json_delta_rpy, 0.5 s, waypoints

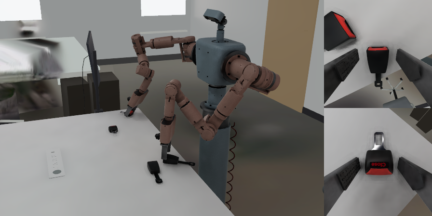R 399 -447 20, 36 -35 -86, -70 -72 0, 77. L 397 232 49, 5 -4 -100, -54 -84 1, 76. Camera 943 1679 850, -32 -88 -34, -94 34 0

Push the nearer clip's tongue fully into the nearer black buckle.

{"right": {"position": {"x": -0.2, "y": -0.2, "z": -0.8}, "rotation": {"roll": 0.3, "pitch": 0.0, "yaw": -0.1}, "grip": 0.92}, "left": {"position": {"x": -14.2, "y": 9.7, "z": -15.8}, "rotation": {"roll": 0.8, "pitch": 0.9, "yaw": 0.2}, "grip": 0.93}}
